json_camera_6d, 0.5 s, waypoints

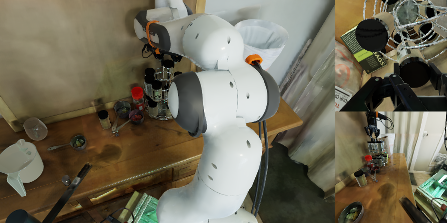R 2 -208 1009, 0 55 84, -98 -17 11, 45. Camera 898, 2 -63 -78
{"arm": {"position": [0.002, -0.208, 1.009], "rotation": [-0.200, 0.820, -0.536, -0.980, -0.168, 0.108], "gripper": 0.045}}

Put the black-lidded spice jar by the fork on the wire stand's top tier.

{"arm": {"position": [0.003, -0.199, 1.021], "rotation": [-0.197, 0.821, -0.535, -0.980, -0.165, 0.109], "gripper": 0.027}}
